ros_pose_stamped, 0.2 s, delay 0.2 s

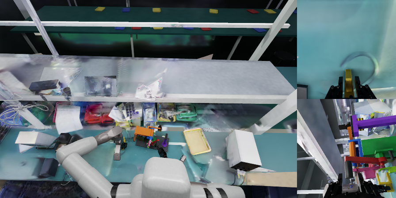R 317 -21 179, 87 48 10, 2 17 -99, 32. L 366 272 33, -2 0 -100, 0 100 0, 25. Camera -52 57 1192, 63 0 -77, 2 -100 1
right_pose: {position: {x: 0.3173, y: -0.0214, z: 0.1786}, orientation: {x: -0.552, y: 0.378, z: -0.332, w: 0.665}}
right_gripper: {position: 0.0315}
left_pose: {position: {x: 0.3664, y: 0.2721, z: 0.0328}, orientation: {x: 0.000, y: -1.000, z: 0.001, w: 0.009}}
left_gripper: {position: 0.0246}

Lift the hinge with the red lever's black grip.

right_pose: {position: {x: 0.3402, y: -0.0100, z: 0.1818}, orientation: {x: -0.550, y: 0.375, z: -0.336, w: 0.666}}
right_gripper: {position: 0.0000}
left_pose: {position: {x: 0.3670, y: 0.2708, z: 0.0807}, orientation: {x: 0.001, y: -0.998, z: 0.062, w: 0.012}}
left_gripper: {position: 0.0282}
